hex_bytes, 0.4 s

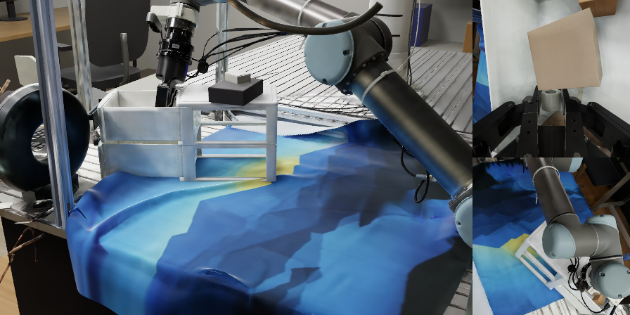R -182 436 1289, -18 88 -44, 4 45 89, 30. Camera 564, 0 37 93, 100 -1 0

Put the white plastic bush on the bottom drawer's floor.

8567BC7157448467D4FF4
